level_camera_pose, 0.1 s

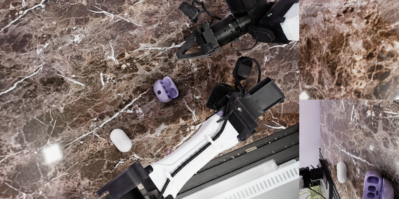R 80 655 239, -84 41 -35, 34 91 25, 24. L 202 737 162, 10 86 50, 94 9 -33, 27. Camera 753, 0 98 19, 100 0 0
R520664310416541465534591525024 L551684291510586550594509467027

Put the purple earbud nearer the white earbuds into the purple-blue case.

R518662306419540457533592523024 L550680290510586550594509466023
